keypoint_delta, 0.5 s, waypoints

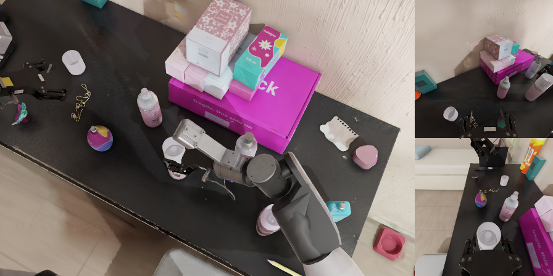R -72 870 302, -72 58 38, 46 -1 89, 49. L -333 801 451, 67 60 44, 55 0 -83, 70. Camera 1030, 0 93 36, 100 0 0

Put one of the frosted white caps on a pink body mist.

R503514500521504536481506459
